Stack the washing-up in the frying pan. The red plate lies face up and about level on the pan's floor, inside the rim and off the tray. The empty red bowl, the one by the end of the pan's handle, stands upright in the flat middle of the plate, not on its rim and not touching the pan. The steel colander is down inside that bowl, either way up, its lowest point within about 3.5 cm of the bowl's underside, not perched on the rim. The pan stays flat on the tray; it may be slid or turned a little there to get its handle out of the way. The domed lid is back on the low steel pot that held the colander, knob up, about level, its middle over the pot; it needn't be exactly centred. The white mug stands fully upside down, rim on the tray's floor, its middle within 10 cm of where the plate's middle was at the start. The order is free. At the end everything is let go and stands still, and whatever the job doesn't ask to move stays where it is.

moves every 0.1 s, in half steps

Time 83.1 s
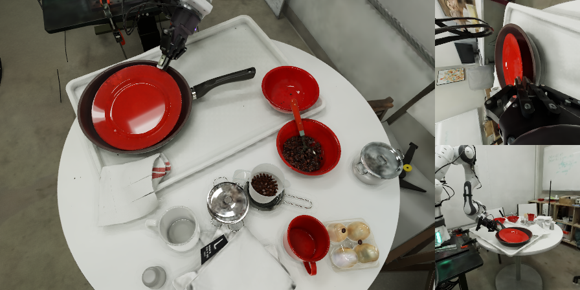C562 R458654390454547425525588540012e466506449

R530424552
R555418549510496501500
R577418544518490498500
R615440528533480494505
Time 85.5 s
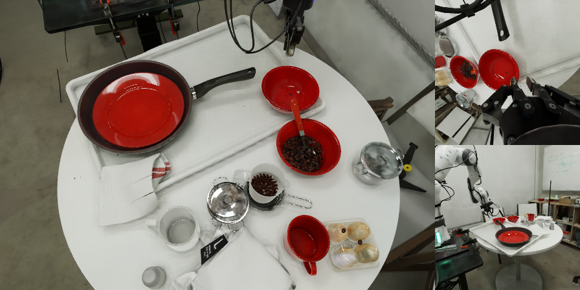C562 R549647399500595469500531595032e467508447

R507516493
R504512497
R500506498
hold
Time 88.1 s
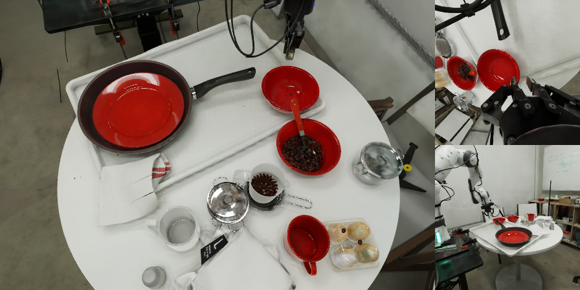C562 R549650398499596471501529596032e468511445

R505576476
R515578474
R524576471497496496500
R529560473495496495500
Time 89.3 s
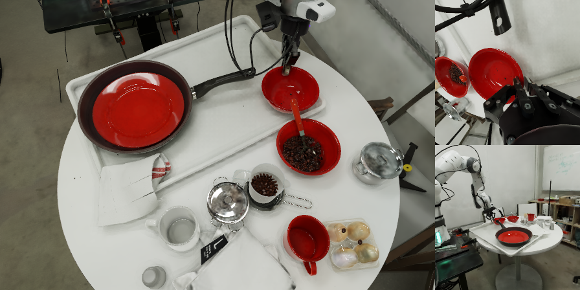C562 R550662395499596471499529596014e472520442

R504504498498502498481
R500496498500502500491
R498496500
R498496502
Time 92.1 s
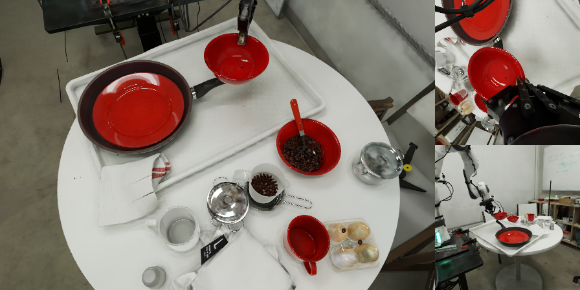C562 R512635395489595472528530591004e450491456

R343480453498578496496
R343482451498580496496
R343482451498580498496
R350492454500572500496
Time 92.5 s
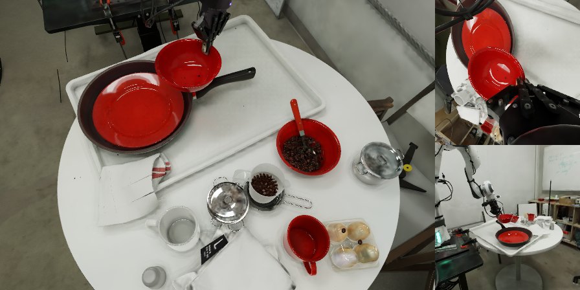C562 R488635385481596477562530572004e444489457

R356500456500562500496
R372520460500546502496
R383538466500534502496
R403558470502520500496
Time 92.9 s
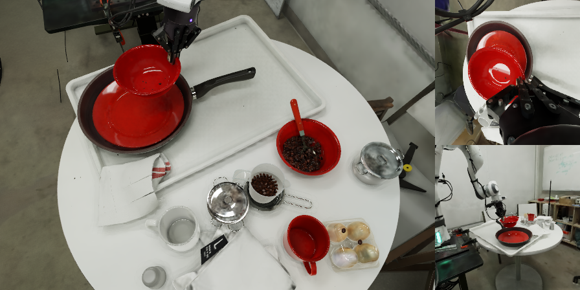C562 R468637378475595483578531555004e440489454

R419578470500510498496
R443590473
R461598475
R485596478
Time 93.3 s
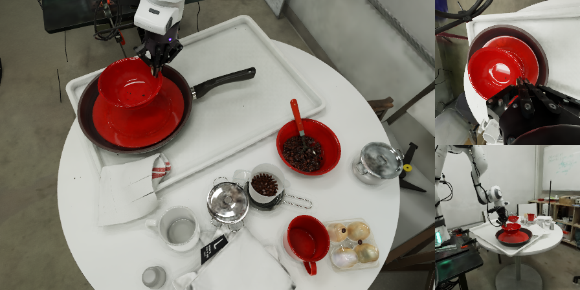C562 R457648377475595484580530552004e439494447

R500592480
R510576481
R512562481
R512540481
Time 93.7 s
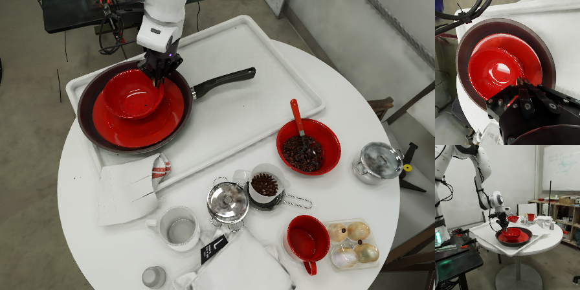C562 R456658377475596485580529552004e442501441

R510522483
R508510483
R506506485
R506504487
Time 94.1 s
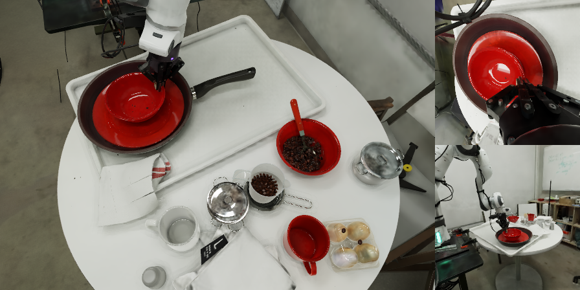C562 R457660376475596485580529552004e443502439

R503506488
R503506492
R503506494
R502504498
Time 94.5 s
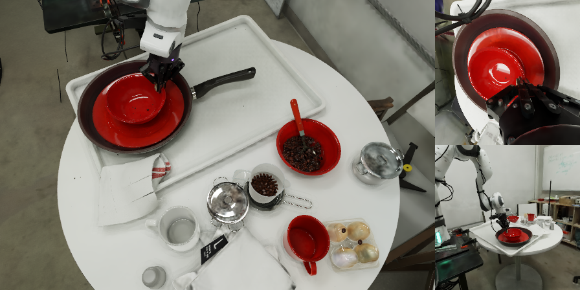C562 R457660375475595483580530553004e443503439

hold
hold
hold
hold
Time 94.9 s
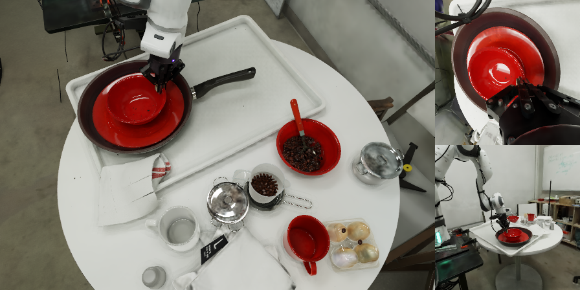C562 R458661374475595483579530553004e444503438

R500498500500500500517
R500498500500500500517
R500498500500500500515
R500498502502500500506
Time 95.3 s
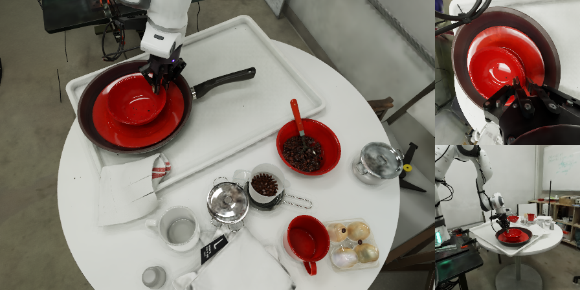C562 R458660374475595483580530553021e444503438

hold
hold
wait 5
R503476506502500500505
R509454511502500502505
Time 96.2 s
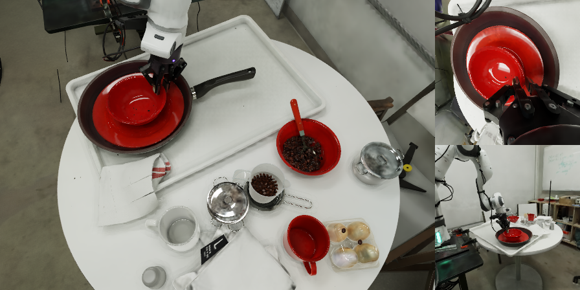C562 R458660374476596483580529553024e443503439

R521428492
R531408478
R546404433
R557408392
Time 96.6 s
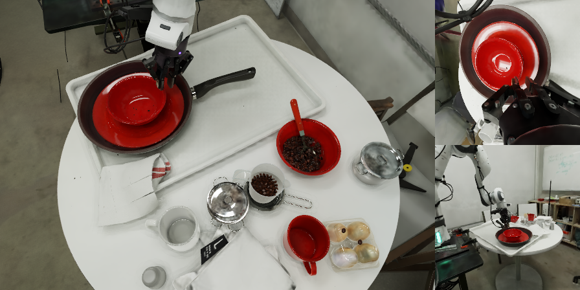C562 R464649369476596484580529552026e442499442

R572428358497500494500
R582450339493504487500
R591484334489510473511
R597512332484514462511
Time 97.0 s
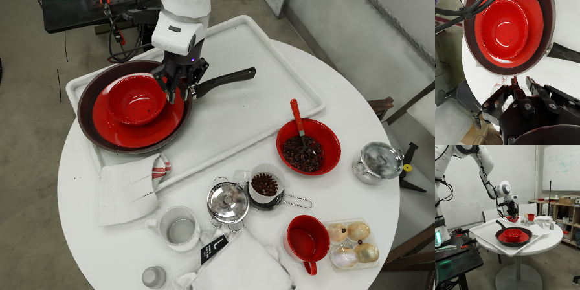C562 R476636347483596479584525548033e442501440

R605536333480520451517
R611548330475522443509
R602558341478520449511
R592562352481516455500
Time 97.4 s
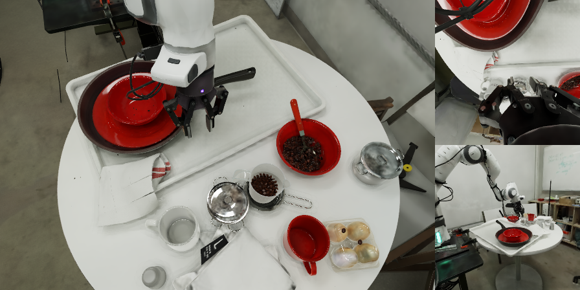C562 R490639326504595470592508538048e441514430

R574568368487510470500
R563570381490506483500
R545556413493502491500
R531542443495500495500
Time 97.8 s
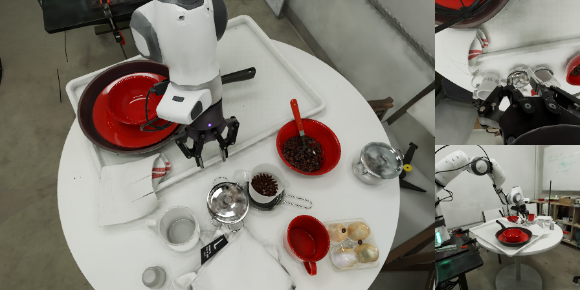C562 R496646312512593465594500533049e442528423

R522530468
R516518484
R513514492
R511512495
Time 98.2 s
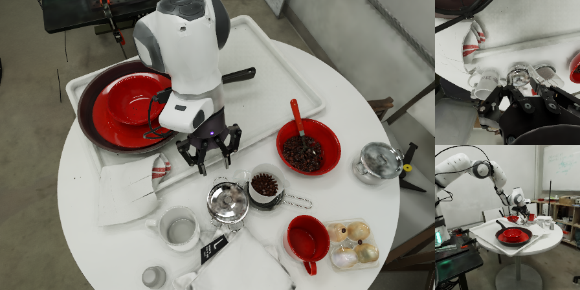C562 R498647309513592464594499533049e443532421

R508514499
R504512498
R498508498
R494504497
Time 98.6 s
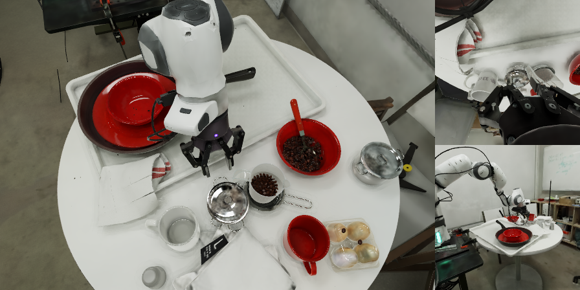C562 R500649309513593465594500534049e444534421

R494500499
R496498500
hold
hold
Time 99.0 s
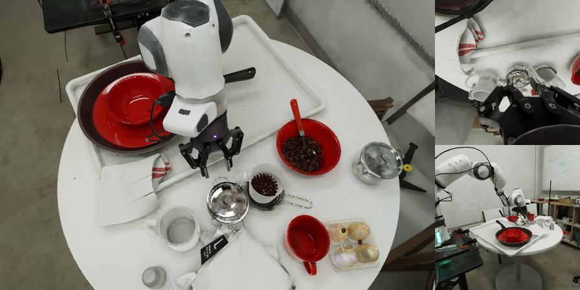C562 R499649309513593464594500534049e444534421

hold
hold
hold
R498498504
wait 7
R495522511502482500500
R489544521502466500500
R489562521502456498495
R490572513500454496495
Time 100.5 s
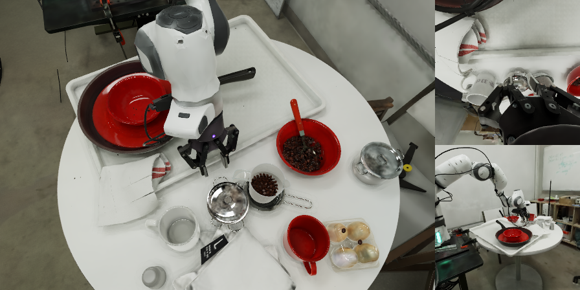C562 R497654312515594469588502547046e441536420

R500572496499462494500
R512566483495468493500
R520554470493480493500
R525546463493488493500
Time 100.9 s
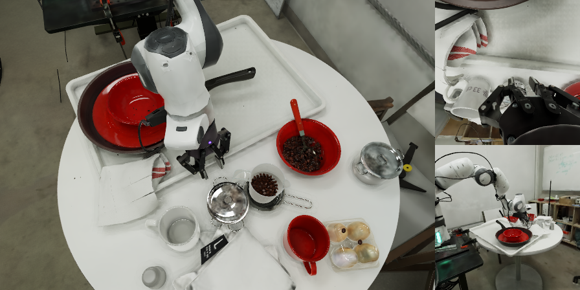C562 R497663314520594473580500560044e437542418

R521532462493494495500
R514520465493496495500
R508512471494498497500
R505506474494498497500
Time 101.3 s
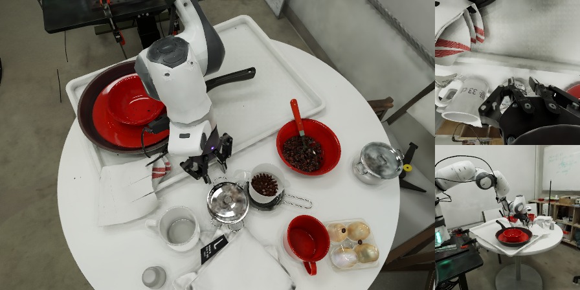C562 R498666312522594473579500561044e437546417

R501506472
R495506471
R492506469496504498500
R485506470498508498500
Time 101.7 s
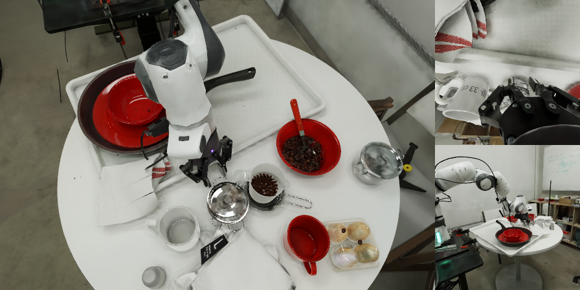C562 R498665310522593471579500561044e437548417

R489504474498508498500
R492504481498506498500
R496504485498506498500
R495506487
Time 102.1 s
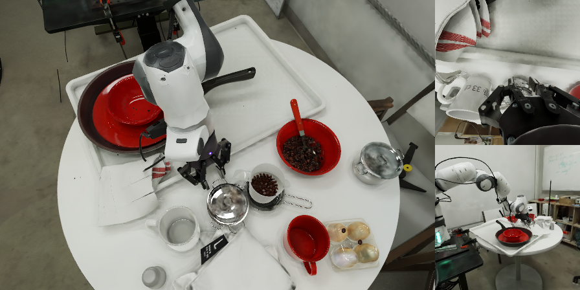C562 R497665308522593471580500560044e437549417

R497504488
R497504488
R497504490
R499504494
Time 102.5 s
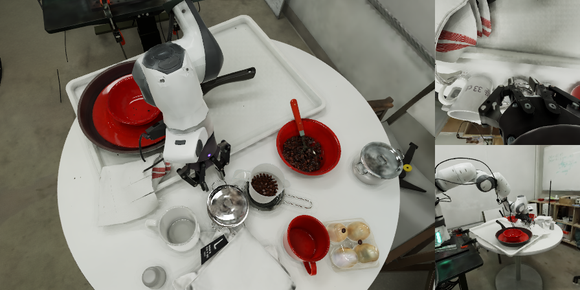C562 R497666307522593470581500559044e437550417

R498502496
hold
hold
hold
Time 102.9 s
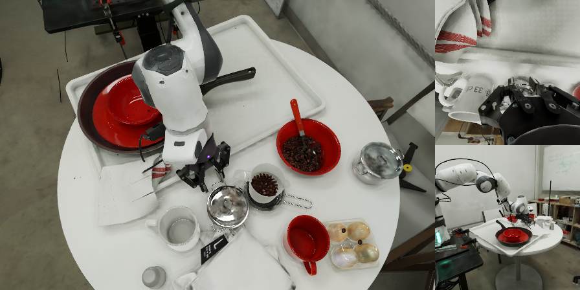C562 R497666307522593470581500558044e437551416

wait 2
R505500505
R507500507
R511500509
R513500510
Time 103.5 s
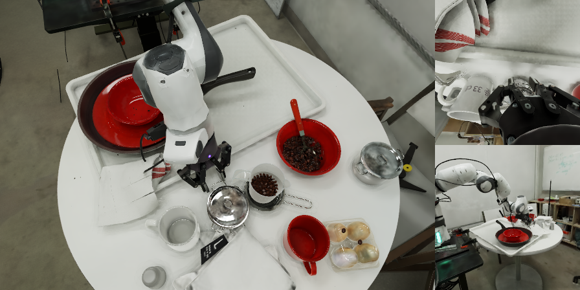C562 R497666307522593469581500558044e437551416

R511500509
R509500509
R506500501
R503500494
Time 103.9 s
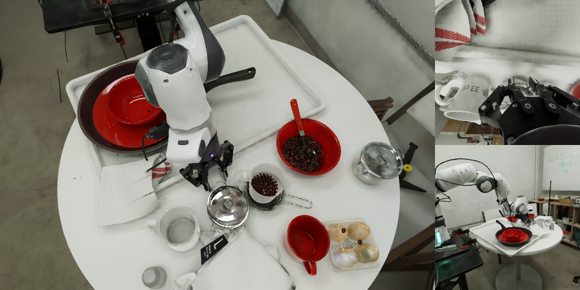C562 R499666307523593470581499558044e437551416

R499500488500506502500
R498502486500510502500
R498504486502518502500
R498506486502522504500
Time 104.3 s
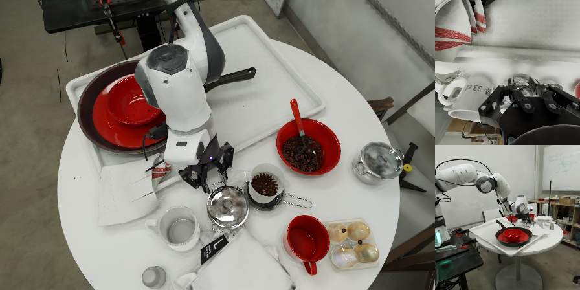C562 R498665305521592469584499554044e438552417

R499504490502518504500
R501504494500512504500
R500502496500506502500
R498502498
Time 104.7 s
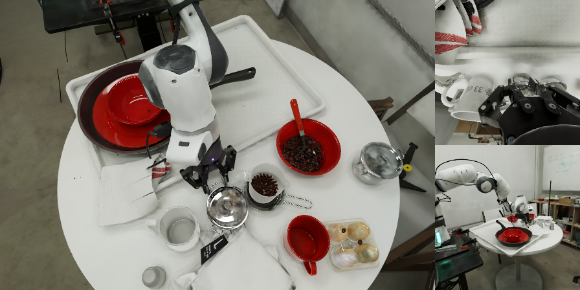C562 R499666305519593467587500549044e440552417

R496502498
R496502498
hold
hold
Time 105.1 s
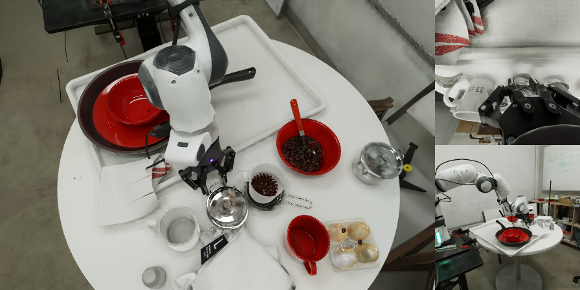C562 R498666304518593467587500548044e441552417

hold
hold
hold
hold
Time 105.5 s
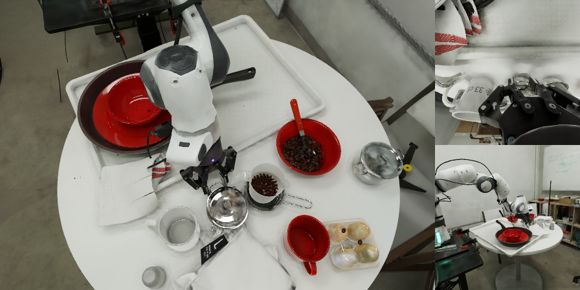C562 R498666304518593467588500548044e442553417

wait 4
R502500496
R505500491
R505500491
R505502493
R506504497
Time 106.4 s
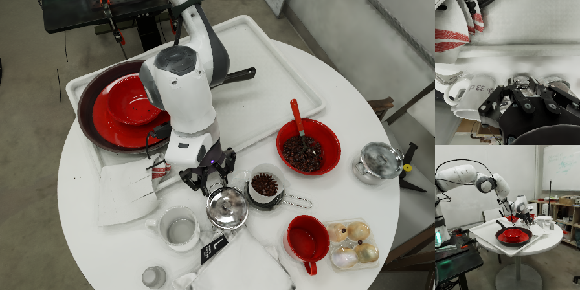C562 R498665303518593467588500548044e442553417

R506504499
R506504499
R506502499
R504500500500500500460
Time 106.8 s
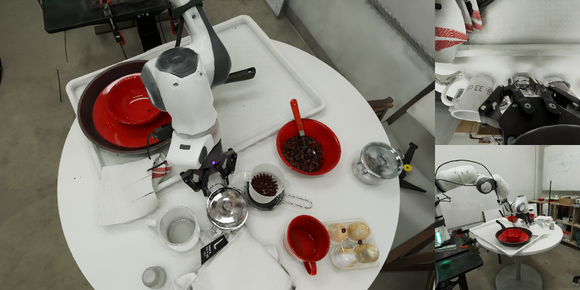C562 R499666303518593467588500548043e442554417

R502500500500500500460
R500498500500500500460
R500498500500500500462
R500498500500500500462
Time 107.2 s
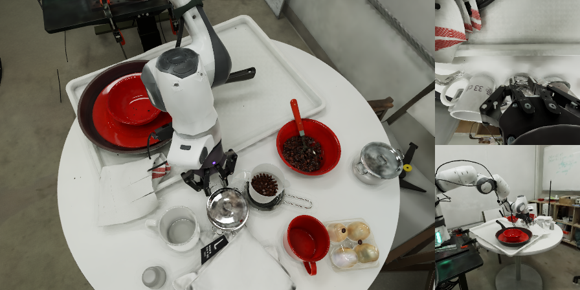C562 R499666303518593467587500548038e442554417

R500498500500500500462
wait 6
R499498508
R498496516
R498488520
R497480526
R495462526
R493444523
R487420521
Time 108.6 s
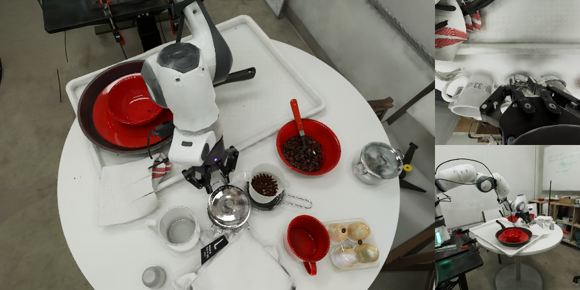C562 R500663304518593467587501549038e442551417

R481406520500504498490
R470404533502520498490
R462408548502536498490
R449422570504558500490
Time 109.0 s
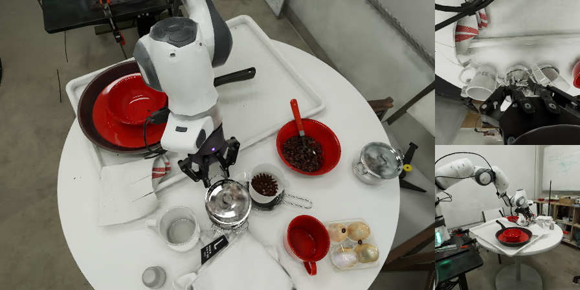C562 R498650304516592466591500542038e442540419

R439430585502576502490
R429442604500586502490
R422446615500592500490
R410458632498594498490
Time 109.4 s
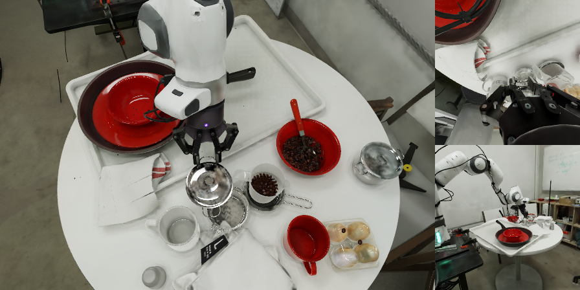C562 R492644314500593463600502505038e451525427

R398466641498596496490
R391474650497596496490
R391480656497596496490
R392482658497596494490
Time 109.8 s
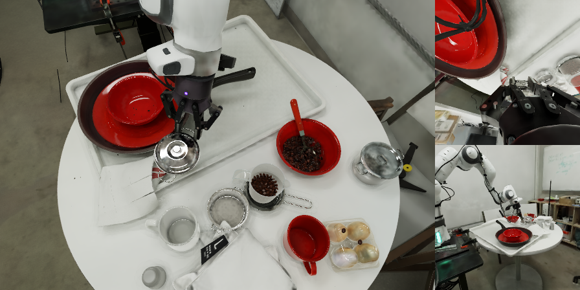C562 R480642330483592466592503461038e461513439

R396482661497596494490
R396484661499596494490
R396482663498596496490
R403488653498584496490
